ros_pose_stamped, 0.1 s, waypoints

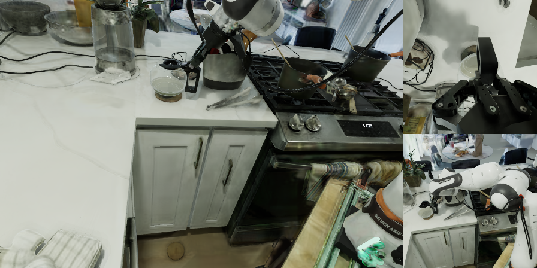R 703 75 124, 39 31 -87, -57 82 3, 28. Camera 215 635 445, 44 -64 -63, -74 -66 15
pose: {position: {x: 0.7028, y: 0.0748, z: 0.1235}, orientation: {x: -0.286, y: 0.923, z: 0.092, w: 0.242}}
gripper: {position: 0.0282}

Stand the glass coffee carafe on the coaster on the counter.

pose: {position: {x: 0.7120, y: 0.0726, z: 0.1217}, orientation: {x: -0.288, y: 0.915, z: 0.089, w: 0.268}}
gripper: {position: 0.0000}
